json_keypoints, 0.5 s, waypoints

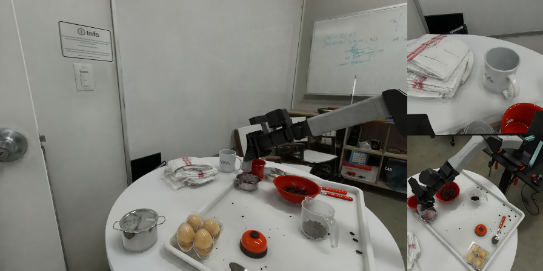R 690 -101 128, 87 -14 -48, -16 -99 0, 35. Camera 347 613 424, 61 -75 -25, -77 -64 1
{"arm": {"points": [586.3, -83.9, 185.4, 694.7, -74.0, 127.9, 685.7, -128.0, 127.7]}}

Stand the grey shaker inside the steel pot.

{"arm": {"points": [581.2, -78.5, 142.3, 683.7, -73.2, 77.0, 677.9, -113.0, 77.0]}}
